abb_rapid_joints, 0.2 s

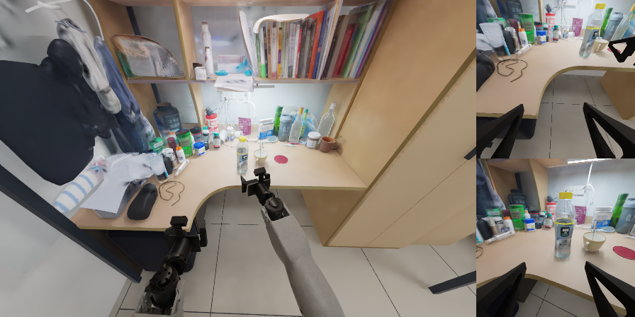R joints -7 -2 19 100 -4 -21 0, 680 1 133, 94 34 -7, 35 -94 0, 89. L joints -28 5 2 -135 9 35 -3, 453 233 103, 95 -2 -32, 0 -100 4, 89. Torso joints -415. Base. Camera 155 59 642, 79 0 -61, 0 -100 0
T_ROB_R: MoveAbsJ [-7.2,-1.5,19.2,100.3,-3.7,-20.8,0.2], vmax, fine, tool0;
T_ROB_R: g_MoveTo 89.2;
T_ROB_L: MoveAbsJ [-28.0,4.8,1.6,-134.6,8.6,34.9,-3.2], vmax, fine, tool0;
T_ROB_L: g_MoveTo 89.3;
Set_torso [-415.0];
Set_base [0.0,0.0,0.0];

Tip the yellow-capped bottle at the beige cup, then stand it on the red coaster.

T_ROB_R: g_MoveTo 89.1;
Set_base [9.3,0.0,0.0];
